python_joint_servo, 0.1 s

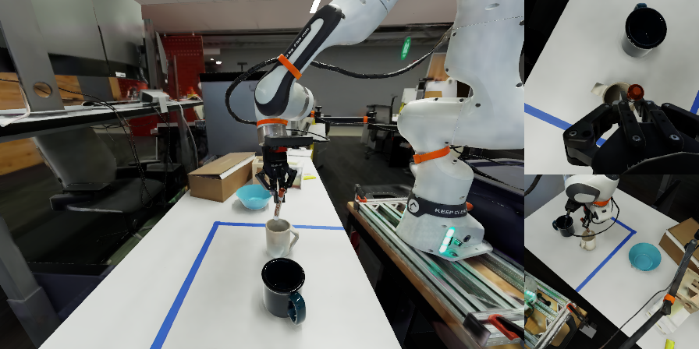R joints 39 7 -59 -140 32 126 27, 417 -81 197, -7 38 -92, 95 30 5, 17. Camera 498 482 496, -5 -93 -36, -100 6 -1
arm.servo_j([0.687, 0.124, -1.037, -2.441, 0.563, 2.208, 0.475])
arm.gripper.move(0.017)

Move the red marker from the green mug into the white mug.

arm.servo_j([0.681, 0.168, -1.022, -2.439, 0.608, 2.214, 0.442])
arm.gripper.move(0.000)
